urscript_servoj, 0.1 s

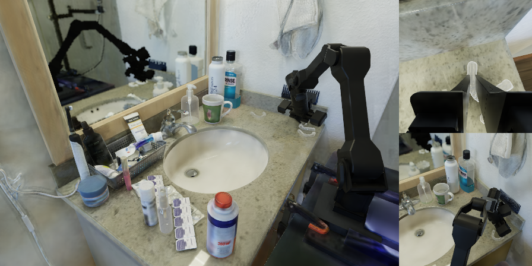R joints -55 130 85 -24 23 44, 224 -442 16, -12 -51 -85, -97 24 0, 5. Camera 63 551 496, 50 -71 -51, -82 -57 0
servoj([-0.9671, 2.2702, 1.4920, -0.4123, 0.3995, 0.7670])
rq_move(239)

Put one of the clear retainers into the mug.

servoj([-0.9577, 2.2227, 1.4660, -0.4347, 0.4029, 0.7766])
rq_move(255)
